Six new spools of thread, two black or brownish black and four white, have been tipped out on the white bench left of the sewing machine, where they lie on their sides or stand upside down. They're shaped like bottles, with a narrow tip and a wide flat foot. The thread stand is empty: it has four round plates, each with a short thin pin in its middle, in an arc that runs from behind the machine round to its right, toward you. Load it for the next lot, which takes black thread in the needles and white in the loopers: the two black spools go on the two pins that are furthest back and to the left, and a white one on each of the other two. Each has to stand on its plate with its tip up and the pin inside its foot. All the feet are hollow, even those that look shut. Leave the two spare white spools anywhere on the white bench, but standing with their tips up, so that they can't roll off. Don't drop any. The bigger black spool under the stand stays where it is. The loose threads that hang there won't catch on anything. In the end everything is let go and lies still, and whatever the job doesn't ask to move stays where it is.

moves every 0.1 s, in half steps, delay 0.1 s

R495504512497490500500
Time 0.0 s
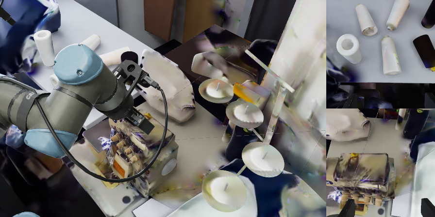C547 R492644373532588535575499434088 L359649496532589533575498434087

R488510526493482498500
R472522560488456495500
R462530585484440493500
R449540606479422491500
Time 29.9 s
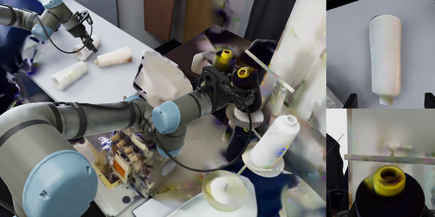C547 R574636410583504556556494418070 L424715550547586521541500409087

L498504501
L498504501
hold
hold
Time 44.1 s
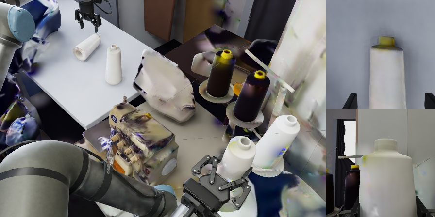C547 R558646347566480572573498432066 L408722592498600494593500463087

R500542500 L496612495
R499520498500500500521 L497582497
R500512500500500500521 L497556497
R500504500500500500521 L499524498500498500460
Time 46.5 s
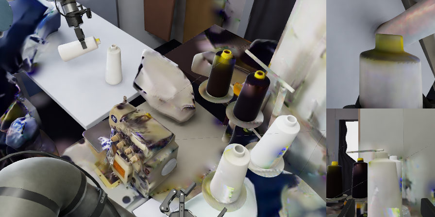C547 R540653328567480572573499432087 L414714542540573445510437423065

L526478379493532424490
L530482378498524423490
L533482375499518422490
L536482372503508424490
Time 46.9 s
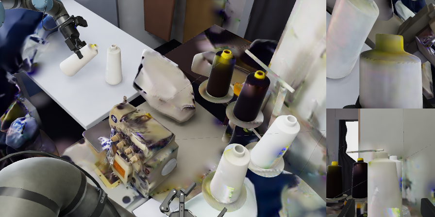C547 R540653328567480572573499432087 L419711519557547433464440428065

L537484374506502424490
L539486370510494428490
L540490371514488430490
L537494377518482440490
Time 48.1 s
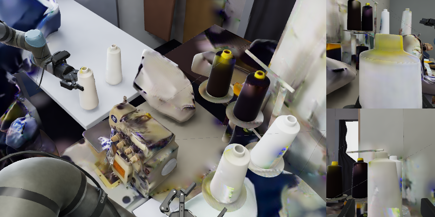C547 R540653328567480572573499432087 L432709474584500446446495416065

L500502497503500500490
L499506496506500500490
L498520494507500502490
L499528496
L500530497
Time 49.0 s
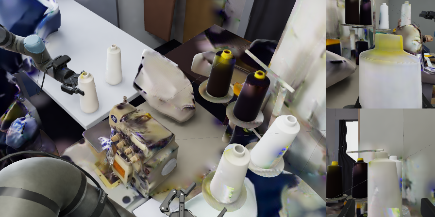C547 R540653328567480572573499432087 L432715473584502446446497416067

L499502498500500500518
L488502508500500500505
L478502514
L446498535
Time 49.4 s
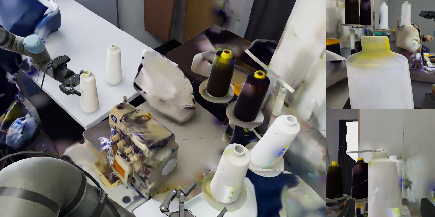C547 R540653328567480572573499432087 L431715473584503446446497416087

L424496549
L410496561
L413498558
L435498544
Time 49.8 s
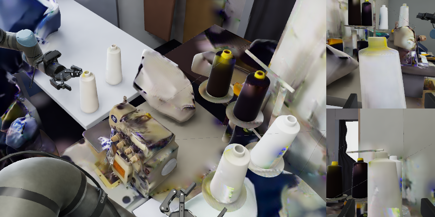C547 R540653328567480572573499432087 L417715482584503446446497416087

L455498530
L482498513
L492500506
hold
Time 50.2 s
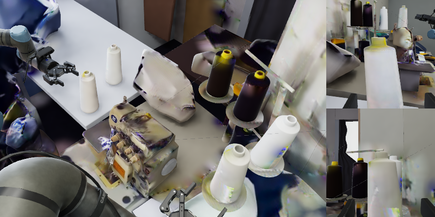C547 R540653328567480572573499432087 L410715487584503446446497416087

hold
hold
hold
hold
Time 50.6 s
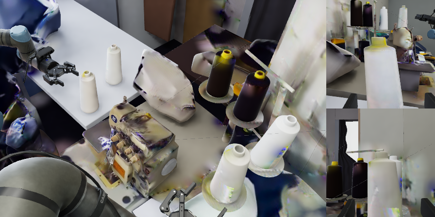C547 R540653328567480572573499432087 L410715487584502446446497416087

hold
hold
hold
hold
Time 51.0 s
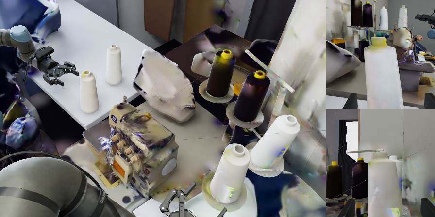C547 R540653328567480572573499432087 L410715487584502446446497416087

hold
hold
hold
hold
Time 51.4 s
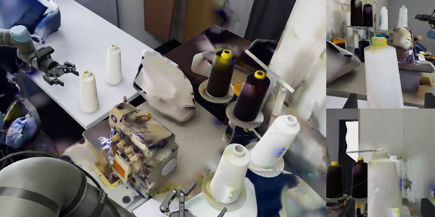C547 R540653328567480572573499432087 L410715487584502446446497416087

done
